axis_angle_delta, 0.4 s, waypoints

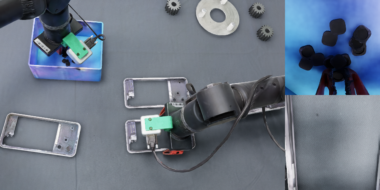R 290 10 17, 0 19 -98, 100 -2 0, 82. L 526 260 16, 0 1 -100, -69 72 0, 9. Camera 163 197 696, 31 -19 -93, -9 -98 17

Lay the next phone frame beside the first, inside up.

right position: 0.3 -1.3 7.3; rotation: 0.22 -0.08 0.97 0.3; gripper: 9.4
left position: -0.5 -1.3 6.8; rotation: -0.23 -0.12 0.97 1.8; gripper: 0.0
